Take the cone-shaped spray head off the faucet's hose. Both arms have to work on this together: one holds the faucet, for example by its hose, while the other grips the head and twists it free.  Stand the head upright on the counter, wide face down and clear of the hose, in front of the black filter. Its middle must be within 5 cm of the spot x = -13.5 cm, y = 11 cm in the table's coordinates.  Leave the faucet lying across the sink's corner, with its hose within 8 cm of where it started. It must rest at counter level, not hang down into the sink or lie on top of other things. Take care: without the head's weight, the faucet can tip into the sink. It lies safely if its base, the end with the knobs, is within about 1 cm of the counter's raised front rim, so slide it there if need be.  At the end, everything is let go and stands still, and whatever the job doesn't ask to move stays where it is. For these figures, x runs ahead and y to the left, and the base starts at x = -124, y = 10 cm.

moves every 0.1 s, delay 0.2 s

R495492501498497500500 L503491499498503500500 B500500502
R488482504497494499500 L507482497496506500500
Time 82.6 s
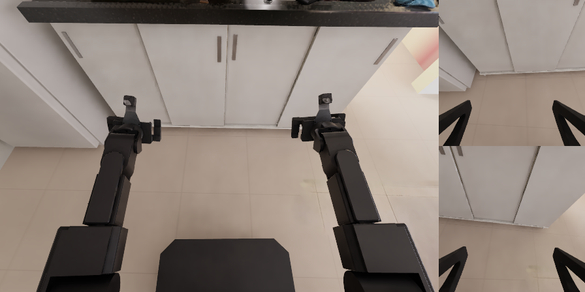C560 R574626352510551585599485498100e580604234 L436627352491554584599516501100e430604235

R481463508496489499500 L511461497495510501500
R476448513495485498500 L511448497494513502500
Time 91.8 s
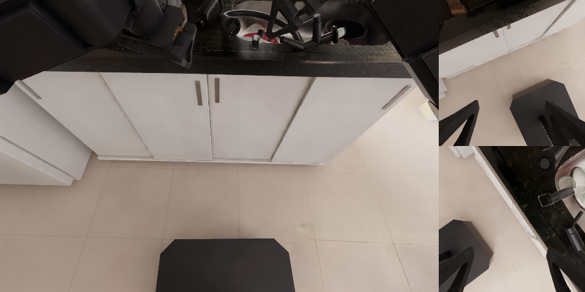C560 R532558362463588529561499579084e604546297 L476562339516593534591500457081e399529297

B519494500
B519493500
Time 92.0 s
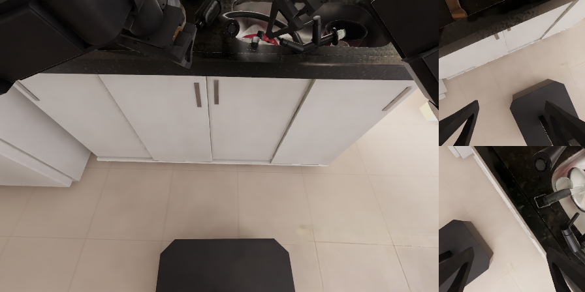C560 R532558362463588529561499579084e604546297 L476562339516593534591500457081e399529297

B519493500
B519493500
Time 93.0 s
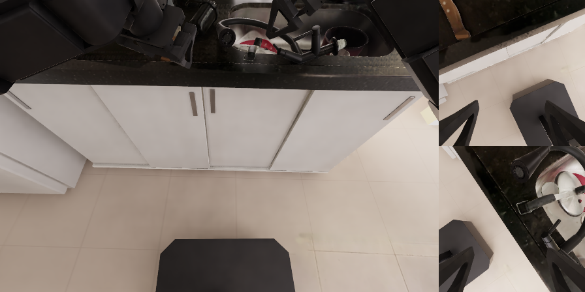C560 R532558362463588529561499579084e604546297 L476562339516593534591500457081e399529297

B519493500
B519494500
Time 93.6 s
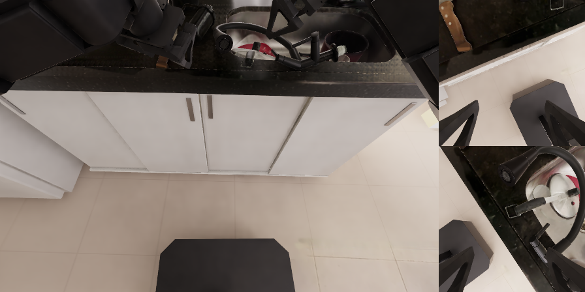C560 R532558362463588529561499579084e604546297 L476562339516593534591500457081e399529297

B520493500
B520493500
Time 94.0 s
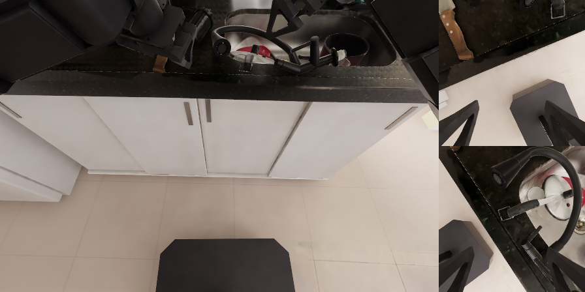C560 R532558362463588529561499579084e604546297 L476562339516593534591500457081e399529297

B519494500
B519494500
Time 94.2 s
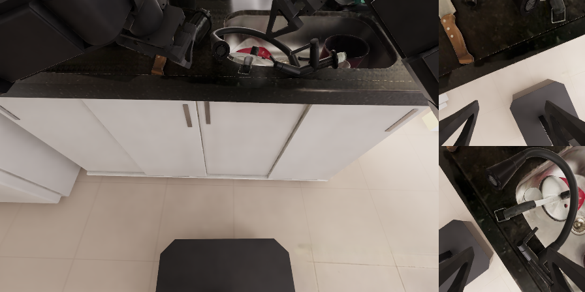C560 R532558362463588529561499579084e604546297 L476562339516593534591500457081e399529297

B519493500
B519493500
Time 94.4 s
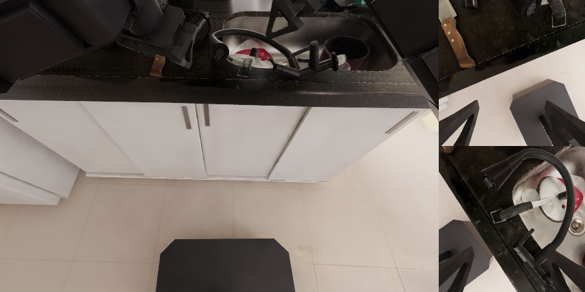C560 R532558362463588529561499579084e604546297 L476562339516593534591500457081e399529297

B520493500
B520493500
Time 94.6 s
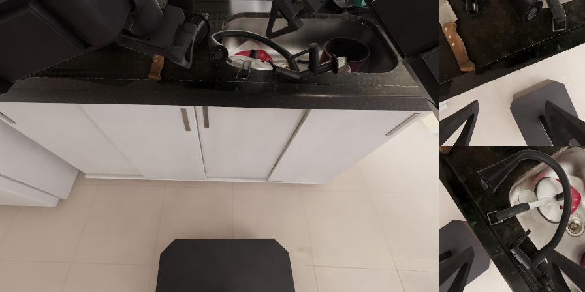C560 R532558362463588529561499579084e604546297 L476562339516593534591500457081e399529297

B520494500
B520494500
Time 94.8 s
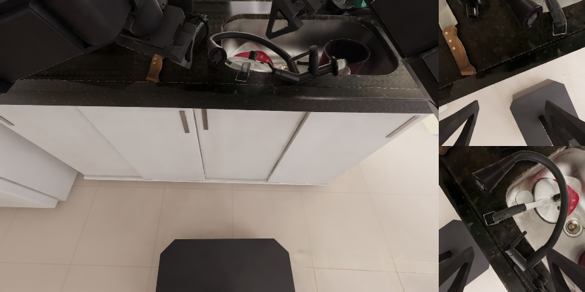C560 R532558362463588529561499579084e604546297 L476562339516593534591500457081e399529297

B520494500
B520493500
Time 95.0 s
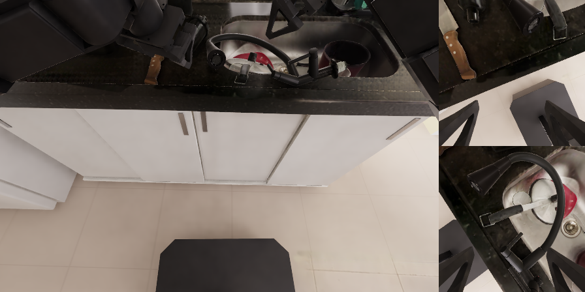C560 R532558362463588529561499579084e604546297 L476562339516593534591500457081e399529297

B520493500
B519493500
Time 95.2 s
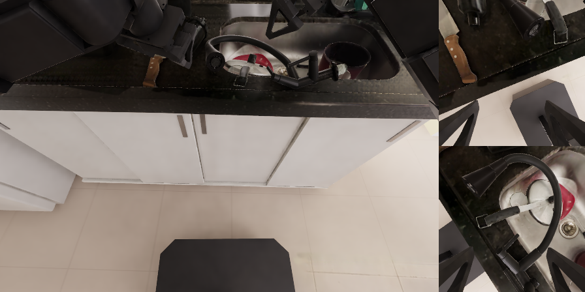C560 R532558362463588529561499579084e604546297 L476562339516593534591500457081e399529297

B519493500
B519493500
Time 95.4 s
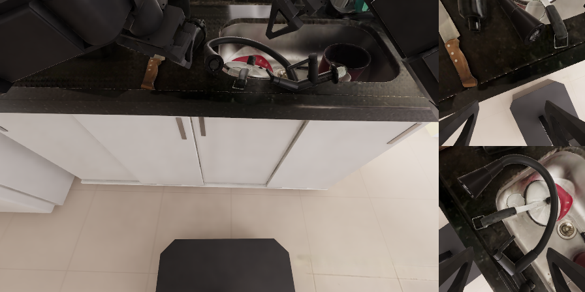C560 R532558362463588529561499579084e604546297 L476562339516593534591500457081e399529297

B520494500
B520494500
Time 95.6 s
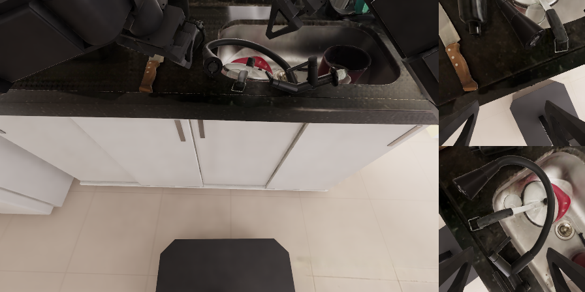C560 R532558362463588529561499579084e604546297 L476562339516593534591500457081e399529297

B520494500
B520493500
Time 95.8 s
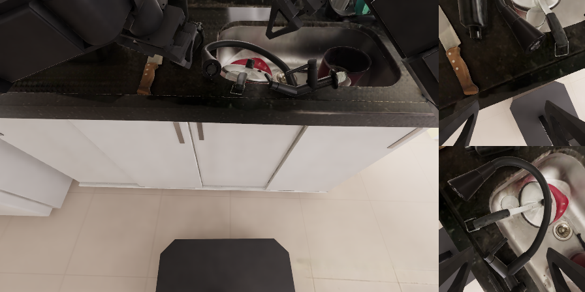C560 R532558362463588529561499579084e604546297 L476562339516593534591500457081e399529297

B520493500
B519493500
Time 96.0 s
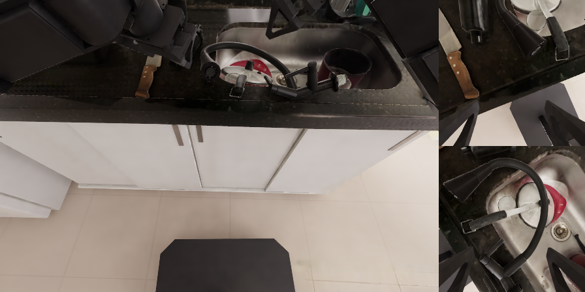C560 R532558362463588529561499579084e604546297 L476562339516593534591500457081e399529297

B519493500
B519494500
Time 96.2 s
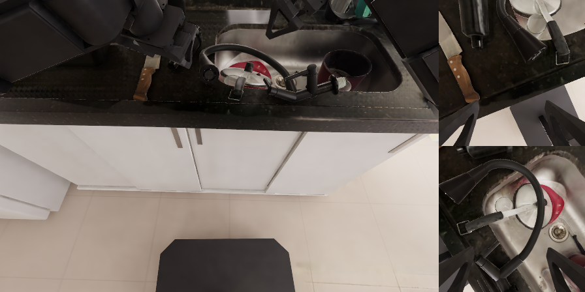C560 R532558362463588529561499579084e604546297 L476562339516593534591500457081e399529297

B520494500
B520494500
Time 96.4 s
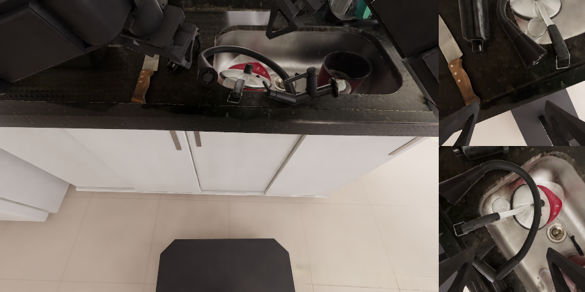C560 R532558362463588529561499579084e604546297 L476562339516593534591500457081e399529297

B520493500
B520493500
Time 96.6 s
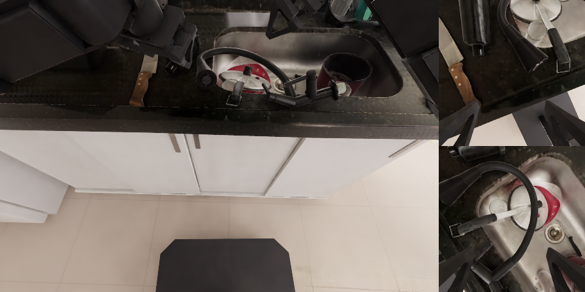C560 R532558362463588529561499579084e604546297 L476562339516593534591500457081e399529297

B520493500
B520493500
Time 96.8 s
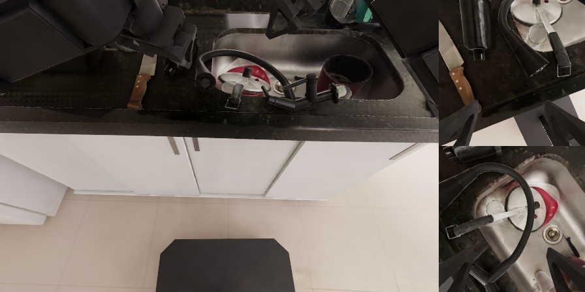C560 R532558362463588529561499579084e604546297 L476562339516593534591500457081e399529297

B519493500
B519493500
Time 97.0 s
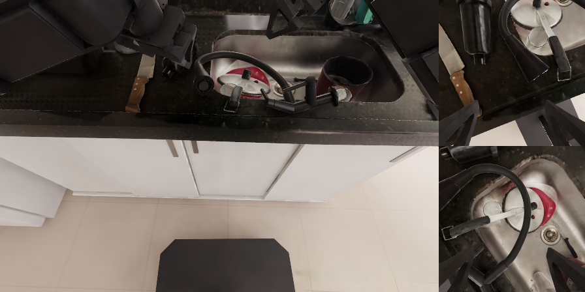C560 R532558362463588529561499579084e604546297 L476562339516593534591500457081e399529297

B519494500
B519494500
